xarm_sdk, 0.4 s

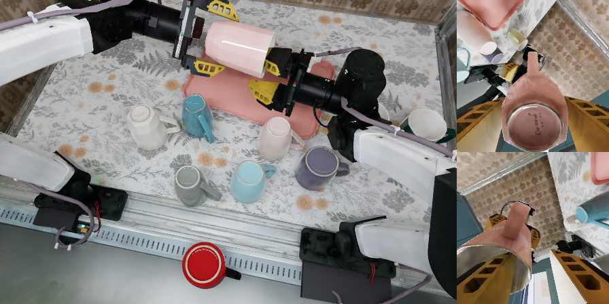R 254 -45 241, 19 98 -2, -30 4 -95, 45. L 275 17 285, 6 -96 -26, 71 -14 69, 76. Camera -119 -67 701, 40 8 -91, 20 -98 0
right.set_servo_cartesian([254.4, -44.7, 241.4, -91.2, 17.8, -11.6])
right.set_gripper_position(413)
left.set_servo_cartesian([275.4, 16.7, 284.7, 110.5, 42.6, 17.7])
left.set_gripper_position(695)

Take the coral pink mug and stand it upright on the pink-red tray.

right.set_servo_cartesian([256.5, -42.6, 246.6, -90.6, 16.2, -11.9])
right.set_gripper_position(419)
left.set_servo_cartesian([275.4, 16.8, 284.7, 110.5, 42.6, 17.7])
left.set_gripper_position(318)
